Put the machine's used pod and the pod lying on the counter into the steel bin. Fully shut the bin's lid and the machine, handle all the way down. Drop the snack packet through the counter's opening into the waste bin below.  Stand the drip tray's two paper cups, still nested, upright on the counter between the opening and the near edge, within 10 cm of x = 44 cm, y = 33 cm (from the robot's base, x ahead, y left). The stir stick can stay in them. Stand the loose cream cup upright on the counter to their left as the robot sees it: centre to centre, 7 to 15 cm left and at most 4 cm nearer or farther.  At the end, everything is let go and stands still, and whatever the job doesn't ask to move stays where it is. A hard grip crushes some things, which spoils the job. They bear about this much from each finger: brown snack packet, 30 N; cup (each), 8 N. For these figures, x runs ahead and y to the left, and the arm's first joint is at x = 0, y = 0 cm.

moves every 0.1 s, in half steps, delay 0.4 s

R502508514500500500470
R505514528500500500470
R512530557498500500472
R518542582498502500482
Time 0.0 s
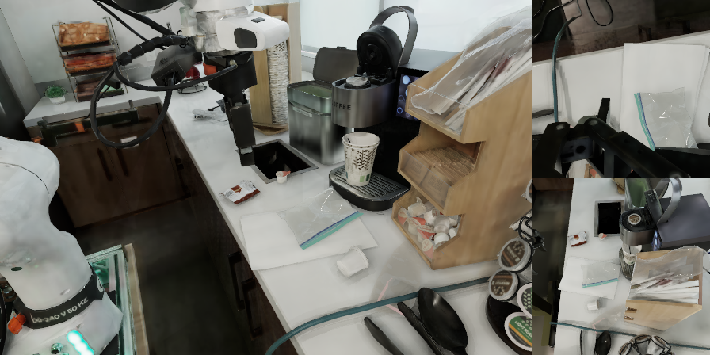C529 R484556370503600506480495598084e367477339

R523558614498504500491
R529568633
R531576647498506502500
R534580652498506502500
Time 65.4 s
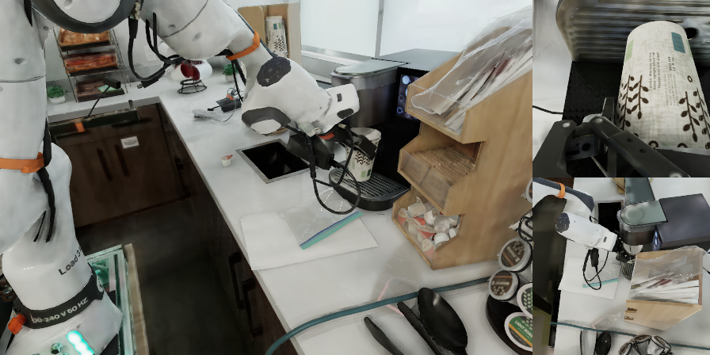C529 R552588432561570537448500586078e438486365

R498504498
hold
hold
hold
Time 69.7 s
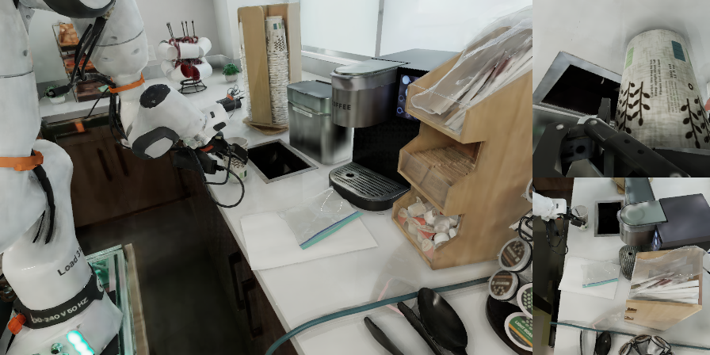C529 R466604467537575555416502555084e426481371

R504498501
R504496497
R504496497
R502496498
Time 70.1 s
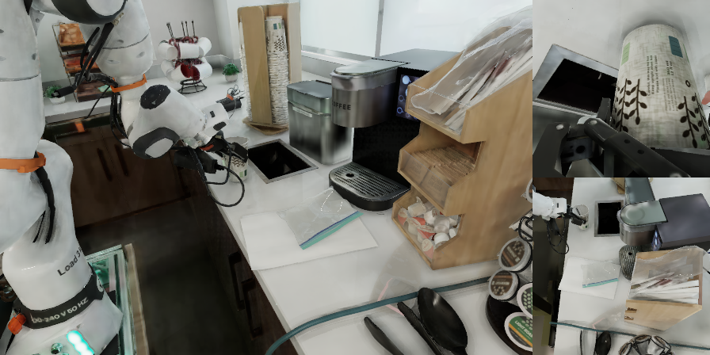C529 R466604469537573557416500554084e428482371

hold
hold
hold
hold
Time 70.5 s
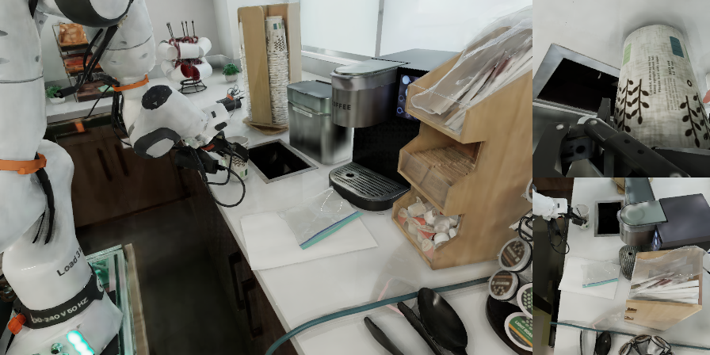C529 R467603469537573557416499555084e429483371

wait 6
R497502496
R495502497
R496502499
hold
hold
hold
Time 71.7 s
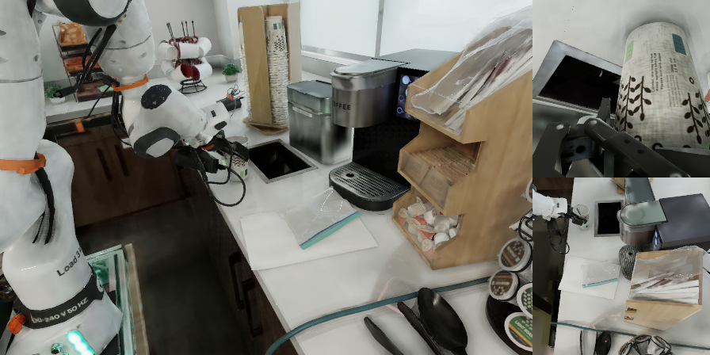C529 R467603469537573557416500555084e429482371

hold
R493494493
R489486486
R483474470
R477466457
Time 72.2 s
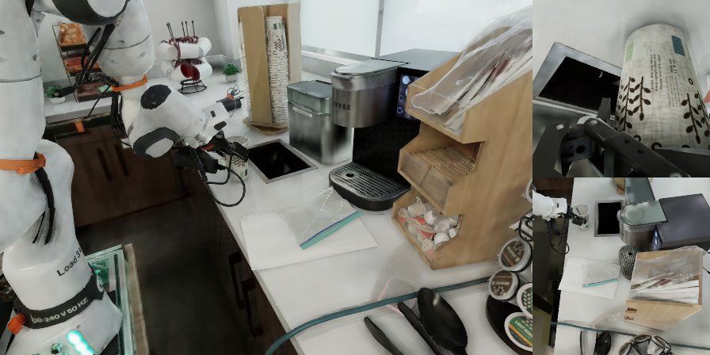C529 R466603469537573557416500554084e428482370

R473456446
R471454438
R473444438e449474413
R476428441e463482399
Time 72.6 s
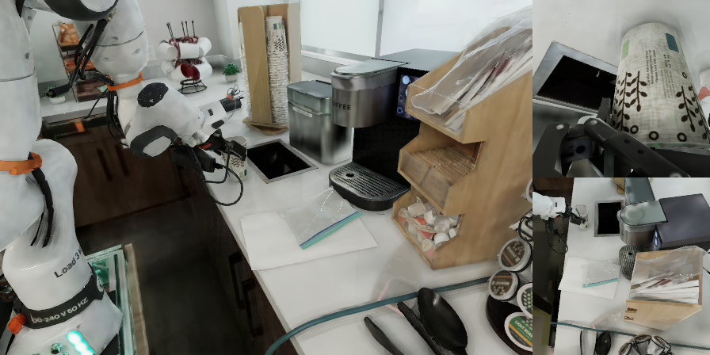C529 R464600467536573559416499554084e424479367

R480418453e474488395
R484410464e482492394
R491418481508498501500e495496408
R498432498511496502500
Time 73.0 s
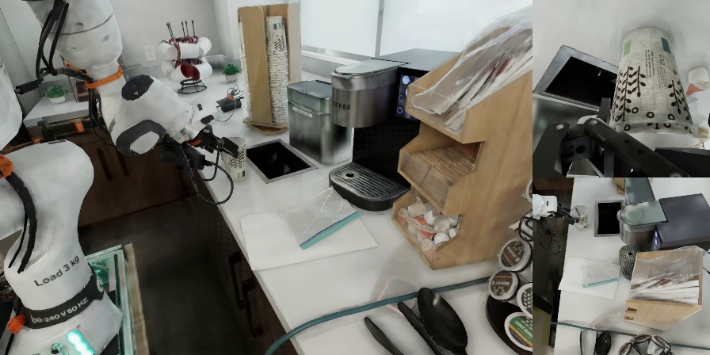C529 R459595460537574556416501555084e415475359

R505450505511496502500
R507466503509498503500
R505472503506498501500
R505476503506500501500
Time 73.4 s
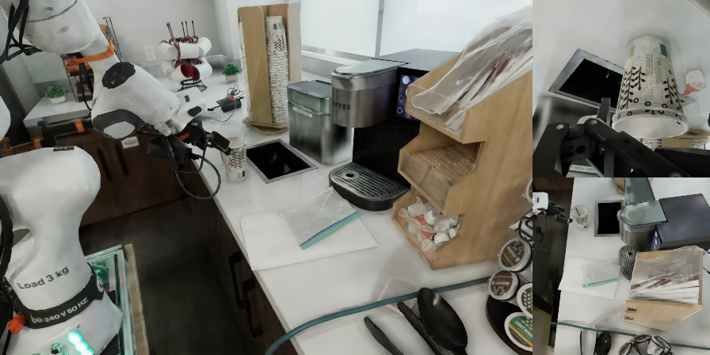C529 R457588455538575554417503555084e411473352

R503478506
R505484503
R502490502
R502496500
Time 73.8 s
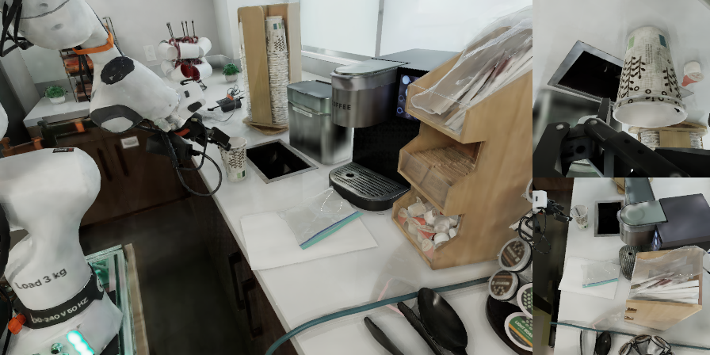C529 R457586455538574556416502555084e411474348

hold
hold
R502504500
R502504500
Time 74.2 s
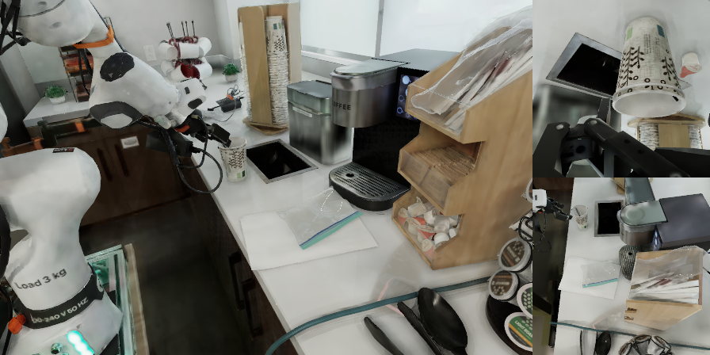C529 R457584455537573558416499555084e412474346

R502504500
R502504500
R502504500
R502504500
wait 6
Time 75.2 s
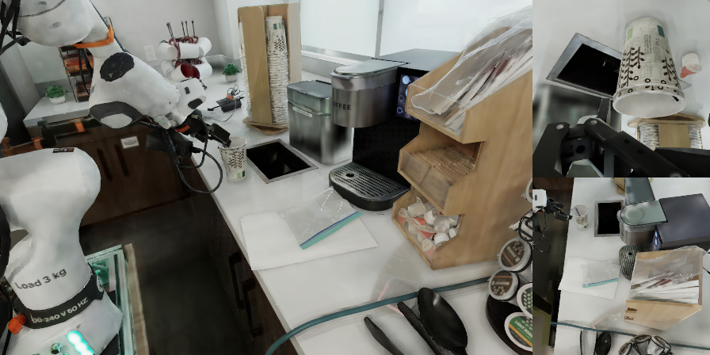C529 R457584455537573557416500555084e412474346

hold
hold
hold
hold
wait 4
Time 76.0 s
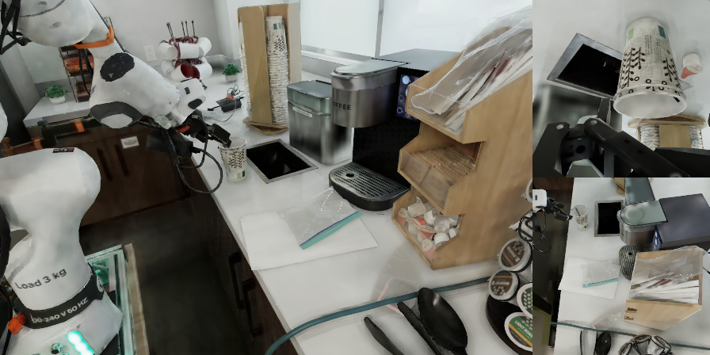C529 R458584455537573557416500555084e412474347

hold
hold
hold
hold
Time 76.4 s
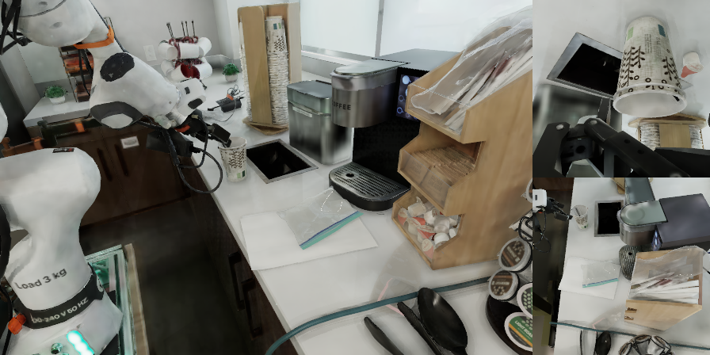C529 R458584455538573557416500555084e412474347

done
